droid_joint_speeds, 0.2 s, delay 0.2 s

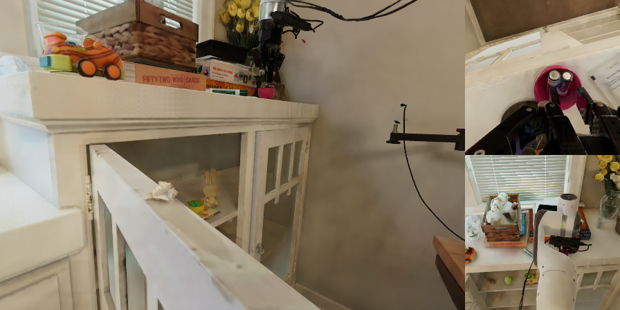R joints -26 31 -1 -60 0 94 2, 642 -328 68, 2 -1 -100, 46 89 0, 26. Camera 383 491 -33, 40 -89 -19, -91 -42 5

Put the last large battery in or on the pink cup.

[0.09, -0.71, -0.04, -0.74, -0.09, 0.88, 0.11, 0.59]
